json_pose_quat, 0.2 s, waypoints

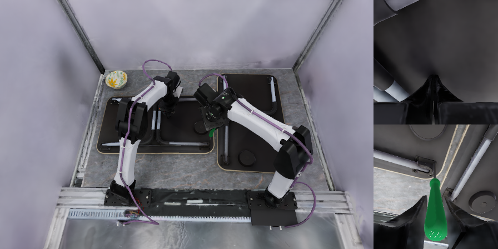R 271 -53 166, 31 11 -94, 30 -95 -1, 21. L 414 155 23, 10 -3 -99, -35 -94 -1, 0. Camera -134 17 944, 47 4 -88, 2 -100 -3
{"right": {"position": [0.271, -0.053, 0.166], "rotation": [0.030, -0.975, -0.148, -0.165], "gripper": 0.021}, "left": {"position": [0.414, 0.155, 0.023], "rotation": [0.006, 0.983, -0.178, 0.050], "gripper": 0.000}}

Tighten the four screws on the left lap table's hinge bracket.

{"right": {"position": [0.269, -0.053, 0.158], "rotation": [0.012, -0.988, 0.003, -0.152], "gripper": 0.000}, "left": {"position": [0.414, 0.156, -0.002], "rotation": [0.005, 0.983, -0.178, 0.041]}}
